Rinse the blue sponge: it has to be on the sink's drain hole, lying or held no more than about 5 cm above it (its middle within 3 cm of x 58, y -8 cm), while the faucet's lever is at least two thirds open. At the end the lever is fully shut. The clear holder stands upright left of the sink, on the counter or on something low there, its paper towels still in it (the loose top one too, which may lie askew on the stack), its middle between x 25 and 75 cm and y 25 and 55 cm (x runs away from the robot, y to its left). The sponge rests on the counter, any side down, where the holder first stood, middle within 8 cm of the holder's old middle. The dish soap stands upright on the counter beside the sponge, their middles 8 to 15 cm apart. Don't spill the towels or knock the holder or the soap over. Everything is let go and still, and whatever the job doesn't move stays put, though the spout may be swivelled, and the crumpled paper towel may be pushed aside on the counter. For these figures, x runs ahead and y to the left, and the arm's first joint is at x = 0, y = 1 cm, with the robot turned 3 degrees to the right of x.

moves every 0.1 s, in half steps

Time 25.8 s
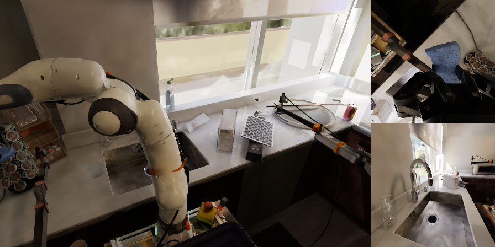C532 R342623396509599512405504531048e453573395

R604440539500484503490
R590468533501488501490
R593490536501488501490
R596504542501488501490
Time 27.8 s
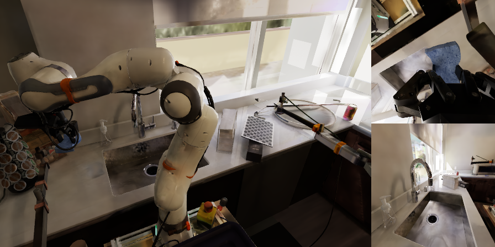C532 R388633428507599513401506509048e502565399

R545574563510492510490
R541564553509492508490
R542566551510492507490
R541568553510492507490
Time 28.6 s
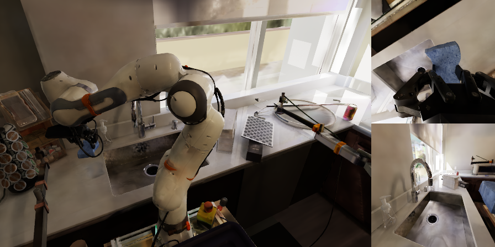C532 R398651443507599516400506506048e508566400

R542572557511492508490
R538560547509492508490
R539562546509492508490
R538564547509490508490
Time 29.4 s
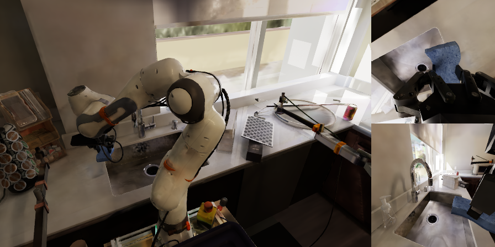C532 R408669458505598519400505503048e510567401

R536572552509490505490
R531562543507492504490
R531566543507490504490
R529568545509490505490
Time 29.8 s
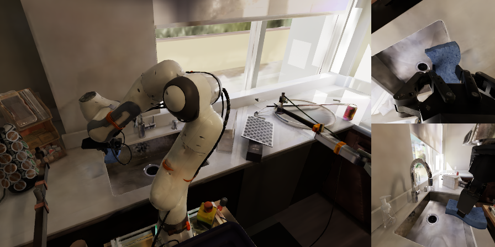C532 R413678465504598520400504501048e508566402

R534576552509490505490
R529564542507490504490
R531566540507490504490
R528566540507490504490
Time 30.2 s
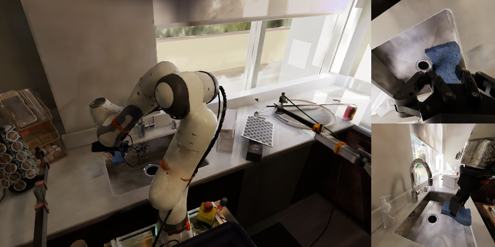C532 R418687473504597522400504500048e504566403

R531574546507488504490
R526564536507490504490
R528566538506490503490
R528568538506488503490
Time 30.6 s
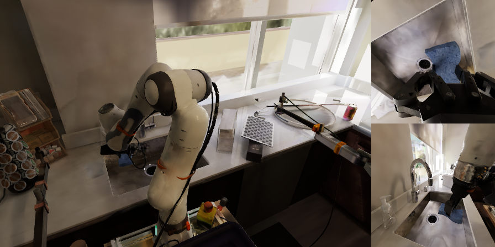C532 R423696480503597524400504499048e497565406

R529574542504488504490
R526564533504488504490
R526566533504488504490
R525568535506488503490
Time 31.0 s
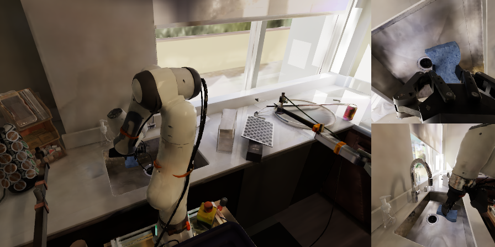C532 R428705487503597525400504497048e488566411

R528574540506488503490
R522562535506490503490
R521564539506490503490
R519566543504488504490
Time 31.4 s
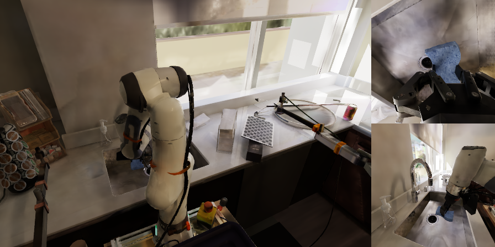C532 R433714494502596527400504495048e477568417

R524572548504488504490
R519564538503490503490
R514568538503490503490
R509570539502490504490
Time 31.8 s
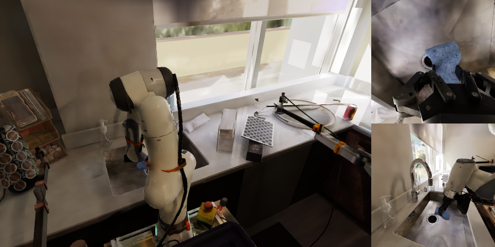C532 R438723501502596529400505492048e467573424

R511576544503490506490
R508564535503490506490
R508568538502490507490
R504570540500490506490
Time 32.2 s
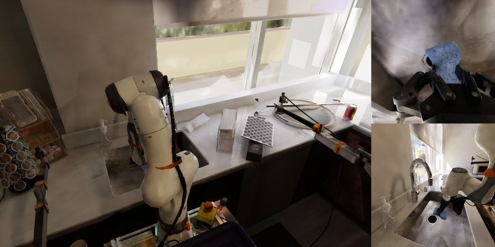C532 R443732509502595530401506490048e460580434

R502574547502490507490
R499562538502490507490
R495566540500490508490
R492568543499488507490
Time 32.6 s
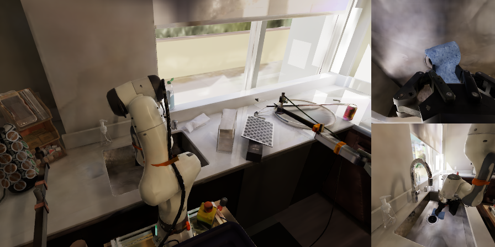C532 R446741517502595531401506488048e457589444

R491572550500488508490
R490560543500488508490
R487564543500488508490
R483564541499488510490
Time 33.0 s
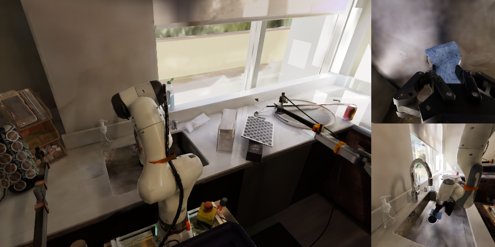C532 R448750525502595531401507486048e457597453

R481564543499486510490
R481556537499488510490
R479552527499490510490
R475546518499490510490
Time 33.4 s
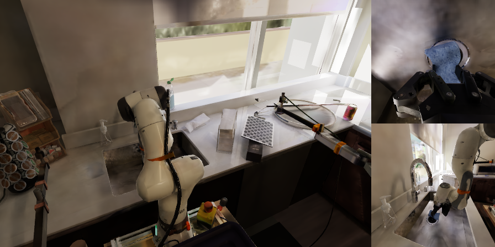C532 R449758533501595531402506483048e459605460

R470540508499492510490
R472532501500492508490
R473526496500492508490
R473522494499494510490
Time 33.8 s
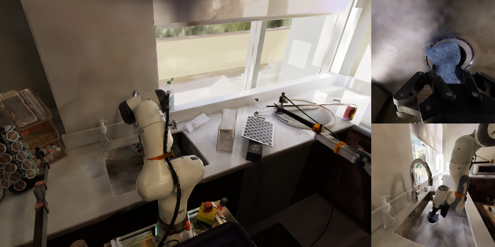C532 R449763535501595531402507482047e459611463

R473520494499494510490
R474516492499494510490
R476514491499494510490
R477514486499496510490
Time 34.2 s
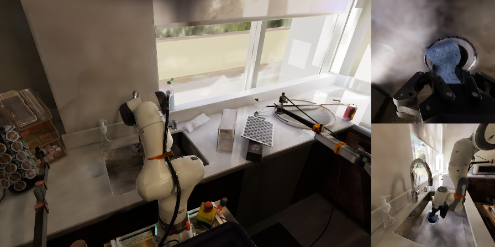C532 R448766536501595531402507481047e459613464

R478508485499496510533
R477504484499496510533
R477502484499496510533
R477500484499496510525
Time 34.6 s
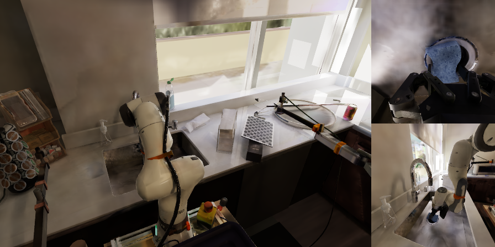C532 R448766537501595531402507481070e458614464

R478500482499496510515
R478500482499496510505
R481500482497496509500
R490498485497498506500
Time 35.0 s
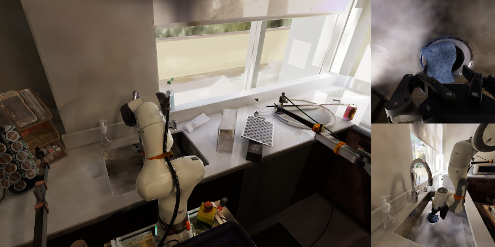C532 R446767536497595531402504479080e459614465

R497498489
R500496492
R501494493
R500494494
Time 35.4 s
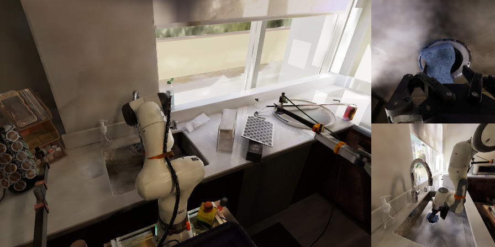C532 R446767535496595530402502479080e460615465

R500494494
R500494497
R500494497
R500494500
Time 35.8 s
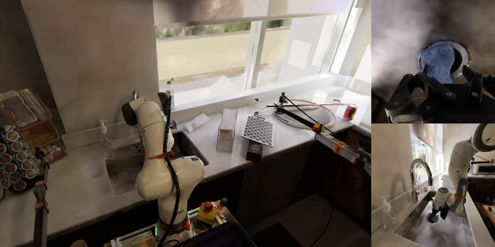C532 R445767535496595530402502479080e460614465

R500496500
hold
hold
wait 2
R513454493
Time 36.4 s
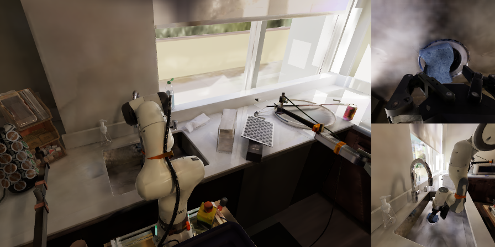C532 R445766534495595530402502479080e461612464

R524408484500504500500
R540370496497516509464
R555350512493528516464
R563350530489536523467
